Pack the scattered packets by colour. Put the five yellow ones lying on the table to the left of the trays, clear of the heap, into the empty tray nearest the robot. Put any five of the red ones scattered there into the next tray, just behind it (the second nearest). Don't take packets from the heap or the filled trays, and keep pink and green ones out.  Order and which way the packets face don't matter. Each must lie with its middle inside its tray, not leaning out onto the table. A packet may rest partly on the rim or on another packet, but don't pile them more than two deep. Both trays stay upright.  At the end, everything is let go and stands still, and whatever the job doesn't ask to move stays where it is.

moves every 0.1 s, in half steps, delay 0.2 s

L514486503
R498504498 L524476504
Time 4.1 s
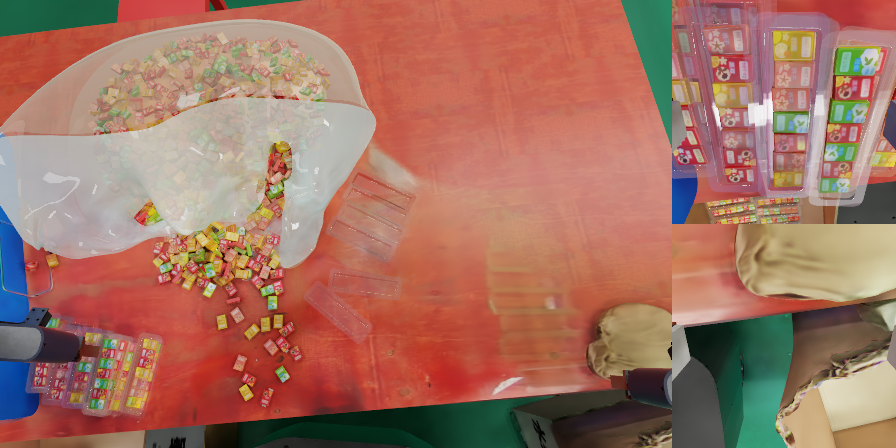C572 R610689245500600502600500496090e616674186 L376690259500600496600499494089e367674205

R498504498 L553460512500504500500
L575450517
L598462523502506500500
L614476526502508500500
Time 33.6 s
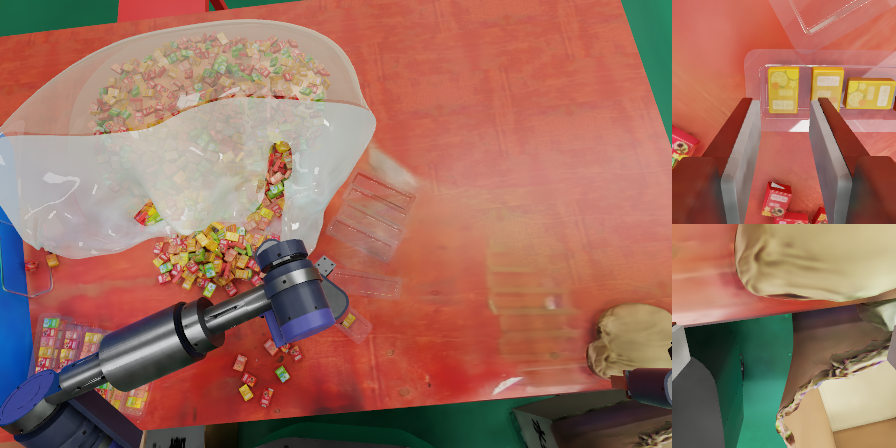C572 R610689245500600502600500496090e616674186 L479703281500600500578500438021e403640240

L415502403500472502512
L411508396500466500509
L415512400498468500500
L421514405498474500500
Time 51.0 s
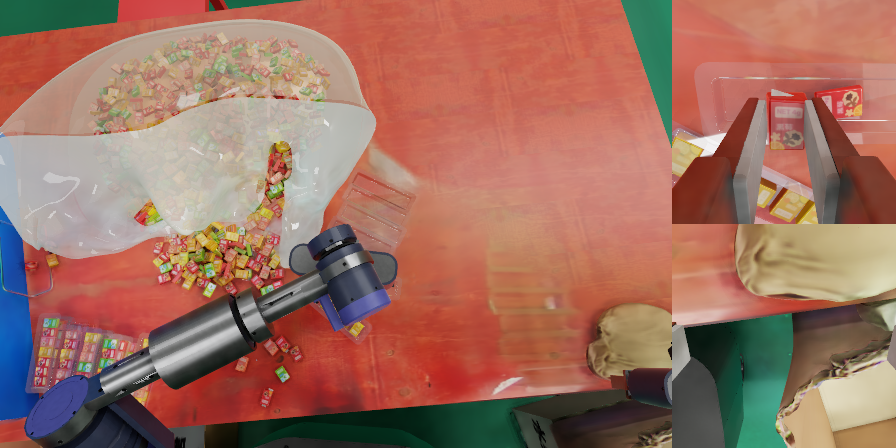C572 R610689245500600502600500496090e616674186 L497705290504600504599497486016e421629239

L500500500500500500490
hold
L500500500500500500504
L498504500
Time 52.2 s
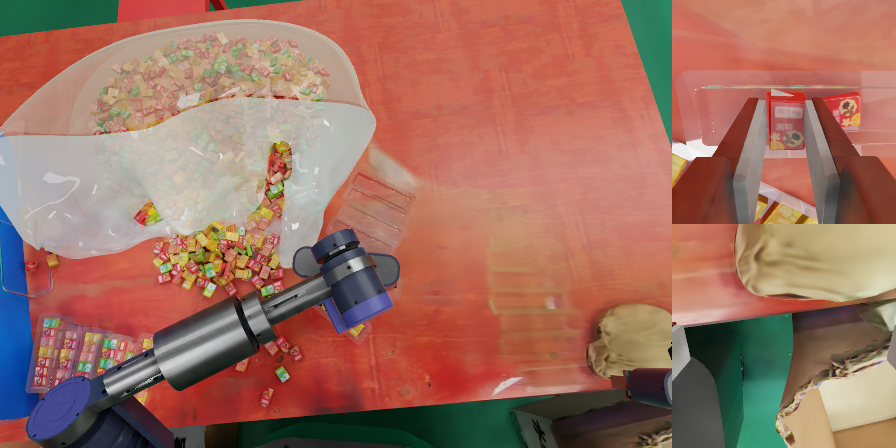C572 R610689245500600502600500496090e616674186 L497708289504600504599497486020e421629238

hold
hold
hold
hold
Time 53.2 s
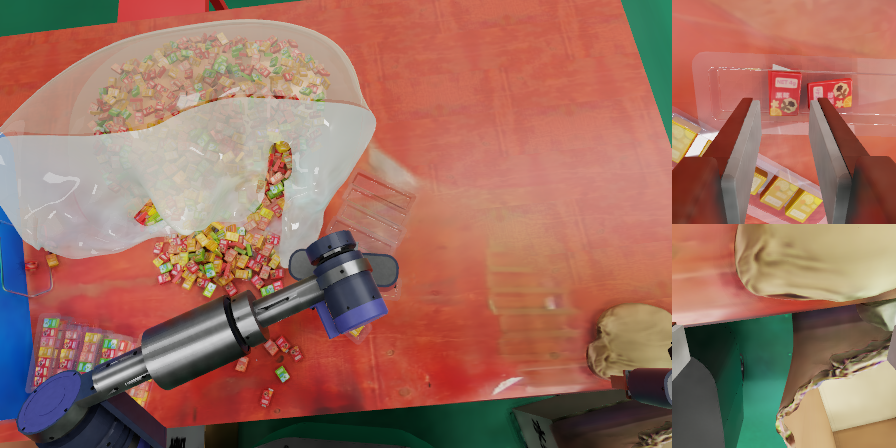C572 R610689245500600502600500496090e616674186 L496703287504600504600496492021e416630240

L410506390494438502506
L410512390494440502506
L432516414494456502500
L452516439496474502500
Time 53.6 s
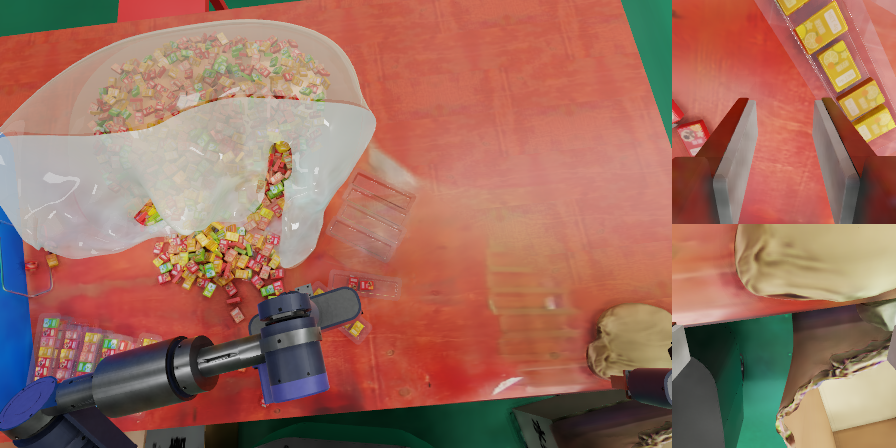C572 R610689245500600502600500496090e616674186 L480701266502600502594498534026e401644237

L476512472498488502500
L493508492
hold
hold
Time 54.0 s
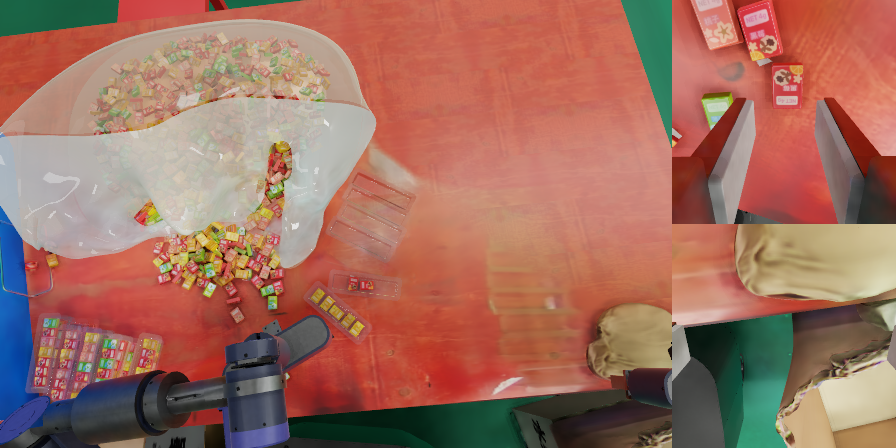C572 R610689245500600502600500496090e616674186 L471704256499600499587501550027e393653232

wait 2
L500508500
L498514500
L498520500
L498524500
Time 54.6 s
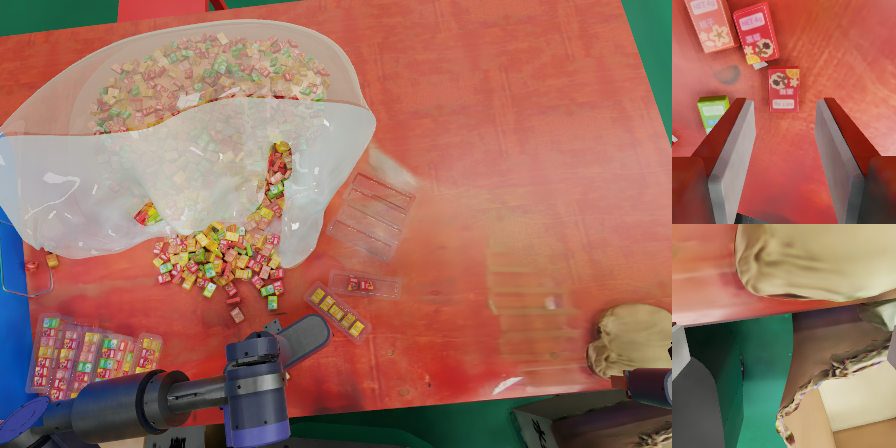C572 R610689245500600502600500496090e616674186 L471705256500600499587500550027e393653231

L498522500
L500520500
L500512500
L500506500
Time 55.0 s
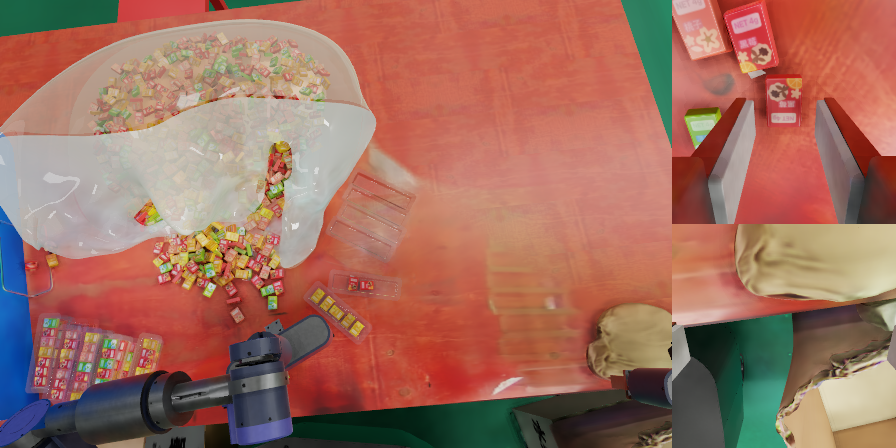C572 R610689245500600502600500496090e616674186 L471709256500600499587500550027e392654230

L500502500500500500482
L500502500500500500482
L500502500500500500493
L500500500500500500494
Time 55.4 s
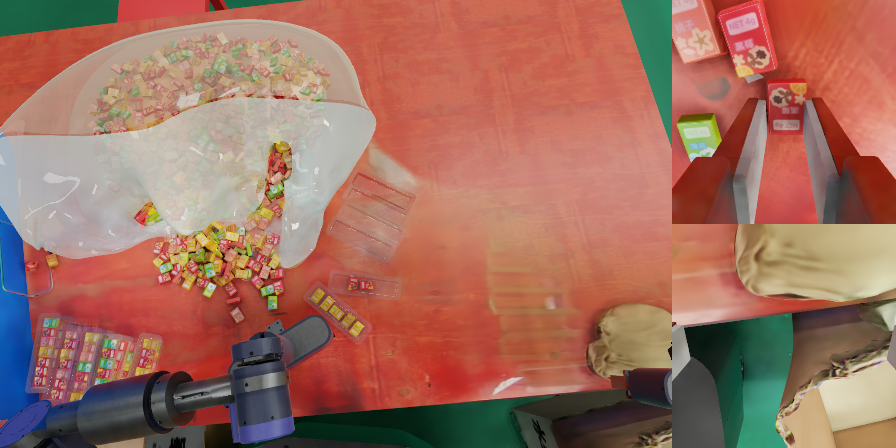C572 R610689245500600502600500496090e616674186 L471710256500600499587500550016e392655230

L500500500500500500494
L500500500500500500504
L500488500
L500476500
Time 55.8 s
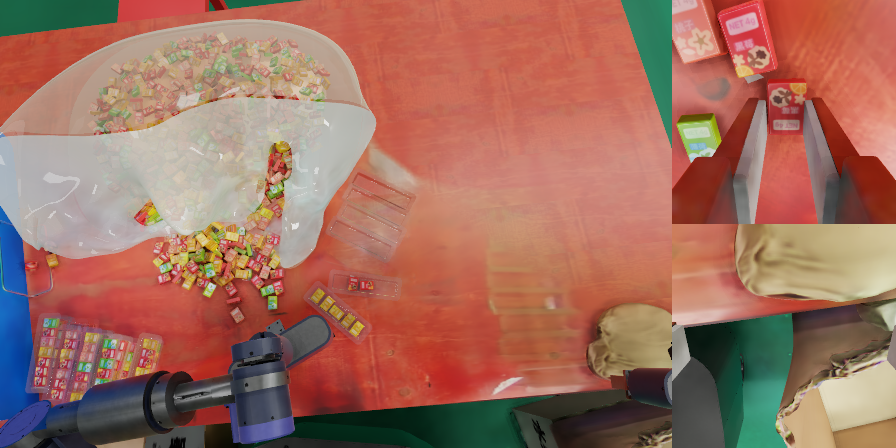C572 R610689245500600502600500496090e616674186 L471710256500600499587500550016e392654230

L517462513502506498500
L532452524504514498500
L559464546506528496500
L583478565506540496500
L597492576508550495500
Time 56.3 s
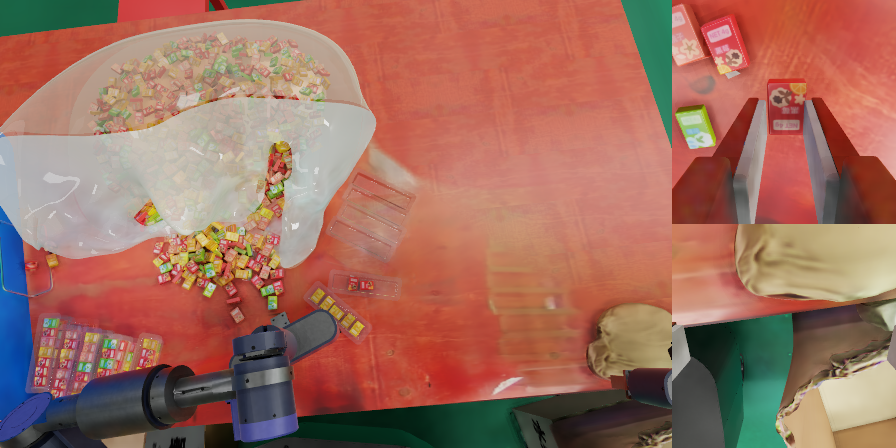C572 R610689245500600502600500496090e616674186 L476703260501600501591499542016e397649233

L608502581510558495500
L601508575510552495500
L593508572510546495500
L568508552506532498500
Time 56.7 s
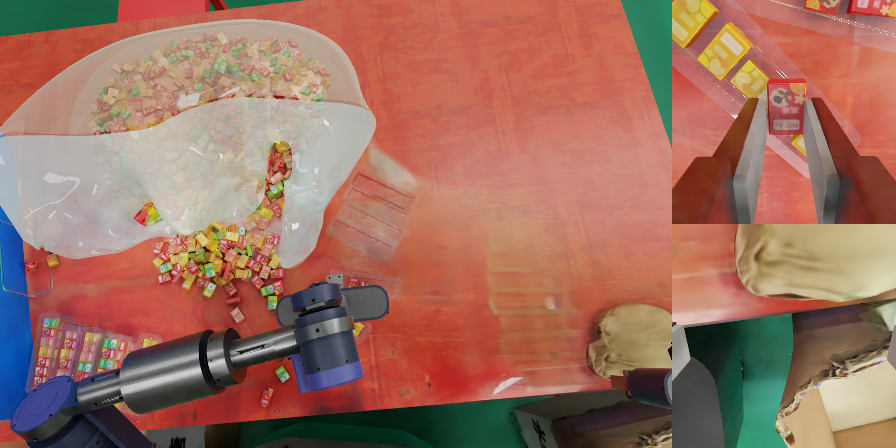C572 R610689245500600502600500496090e616674186 L495703276505600505600494505016e412637238

L548506535504518500500
L527506514502508500500
L510504501
L500502498
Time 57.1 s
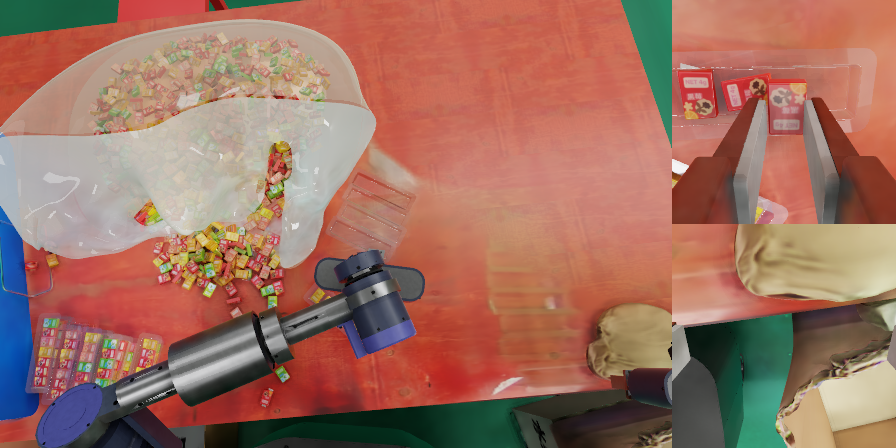C572 R610689245500600502600500496090e616674186 L508705286508599508598493483016e426627237

hold
hold
hold
hold
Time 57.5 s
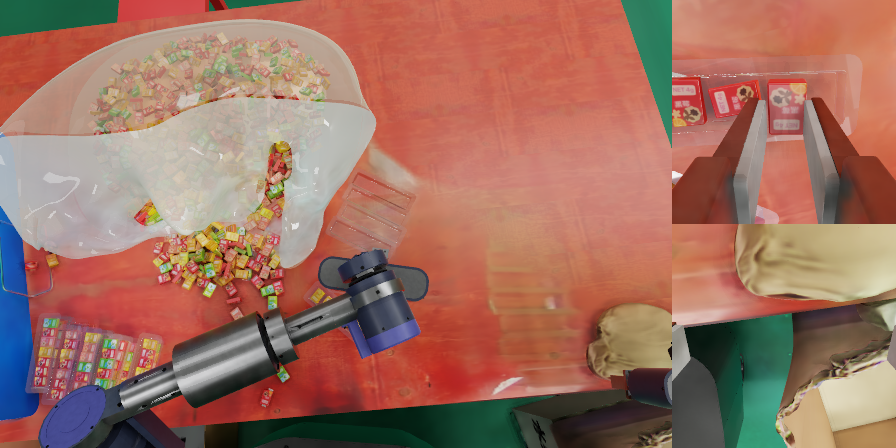C572 R610689245500600502600500496090e616674186 L509705286509599508598493483016e427627236

L498504500
L494506500500496500500
L496508500
L500508500
L500506500
Le493490511
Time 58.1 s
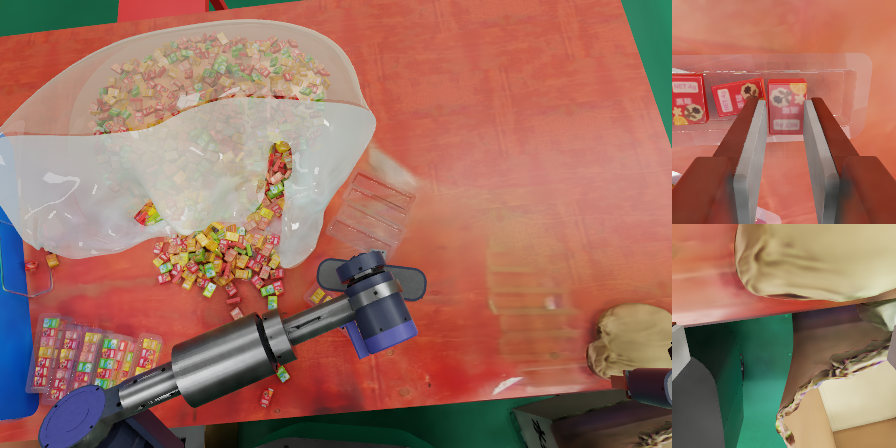C572 R610689245500600502600500496090e616674186 L508706286508599508599493485016e426627236

L500500500500500500514e495488510
L498500502500500500505
hold
hold
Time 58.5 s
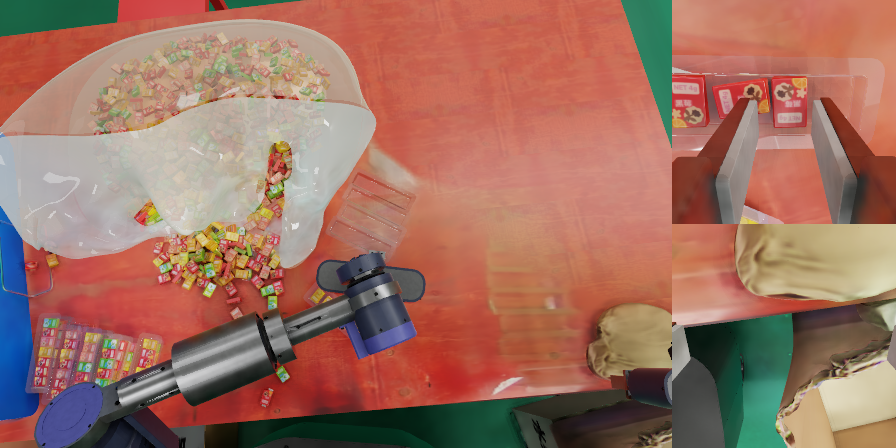C572 R610689245500600502600500496090e616674186 L508708286508599508599493484024e426627237

hold
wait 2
L500492500
L500484500
L489474491
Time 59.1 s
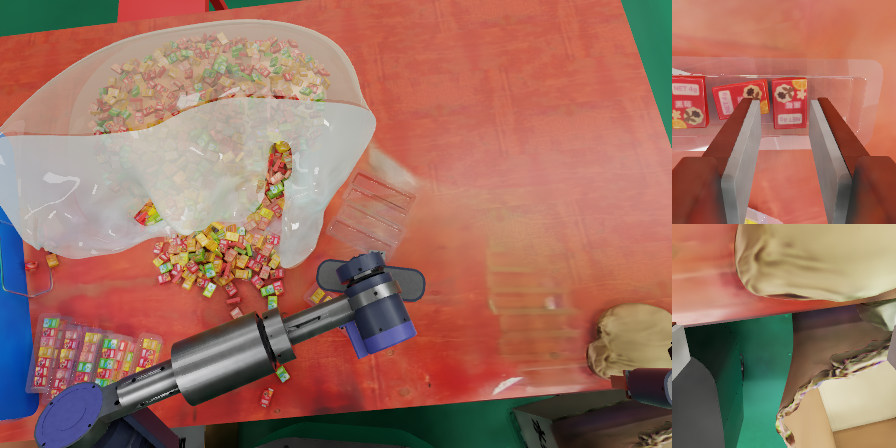C572 R610689245500600502600500496090e616674186 L508707286508599508599493484021e425627237

L479470479500502502500
L453478461498504502500
L436486444496506502500e417530524
L415496430496506504506e405542516
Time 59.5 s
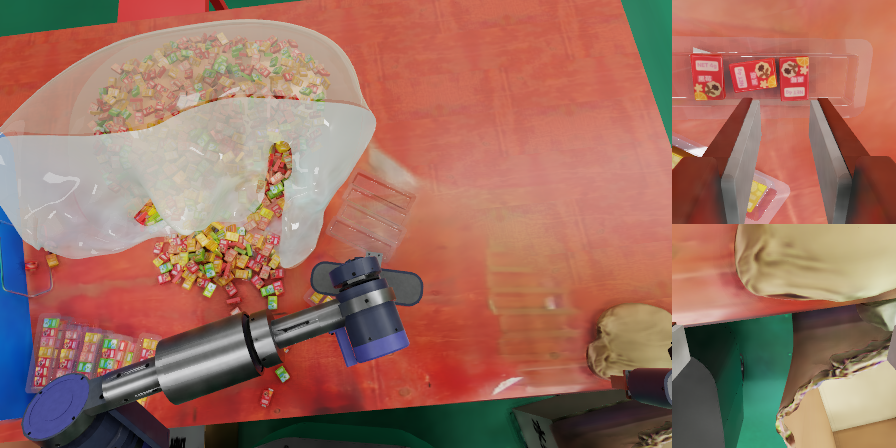C572 R610689245500600502600500496090e616674186 L505702282508599508598493483021e419628240

L406500418496508506506
L398506411496510506500
L397504407496510506500
L398506409494510506500
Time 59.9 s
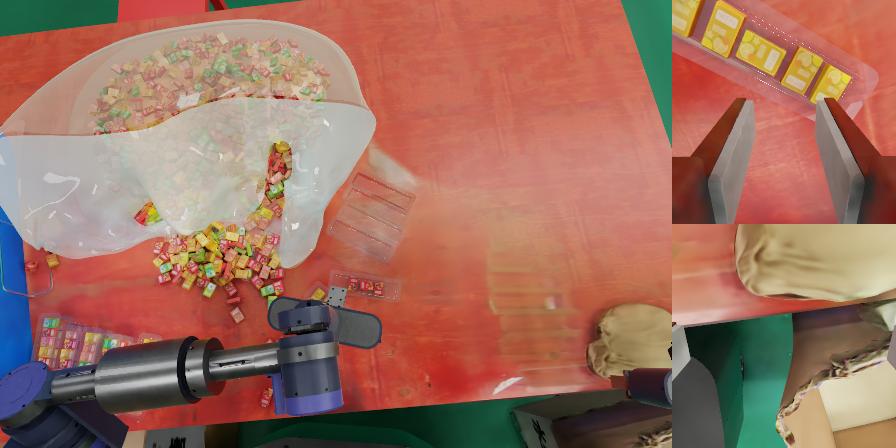C572 R610689245500600502600500496090e616674186 L488700266505600505597496478027e401636242

L402508412494510504500e422556467
L413510424496506504500e433554462
L425514431496506504500
L449512453
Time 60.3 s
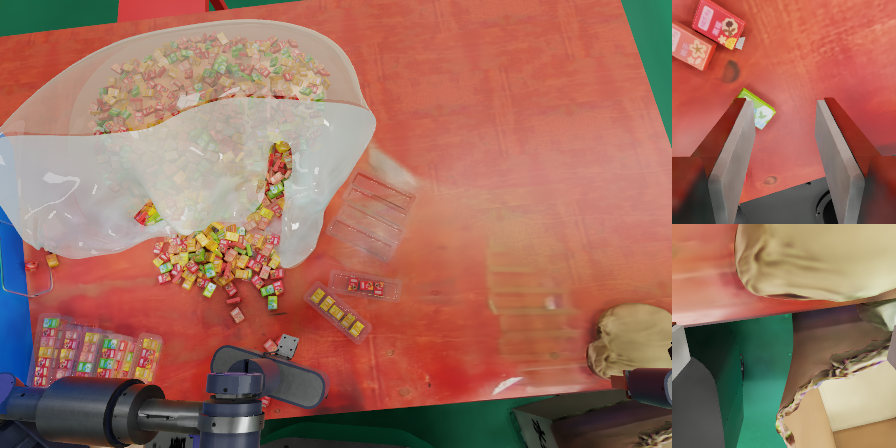C572 R610689245500600502600500496090e616674186 L468701248502600501596499471027e384646239

L466512468
L483510485
L494508496e499514488
Le505510490
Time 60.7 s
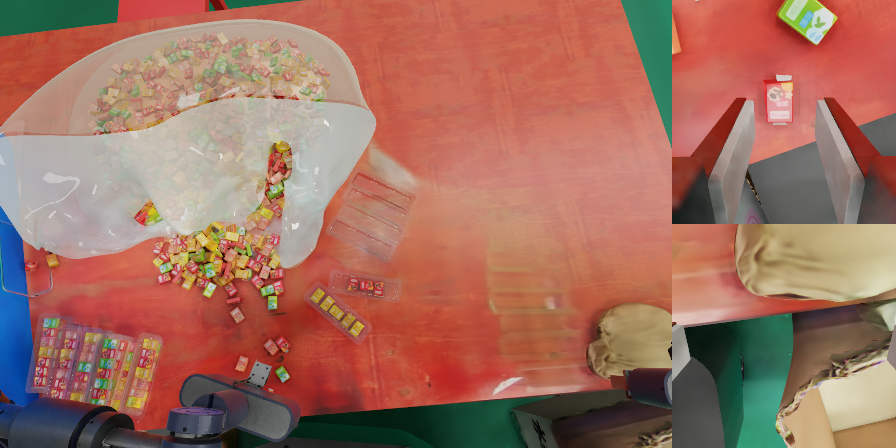C572 R610689245500600502600500496090e616674186 L458703239500600500595500469027e376651234

hold
hold
hold
L500506498
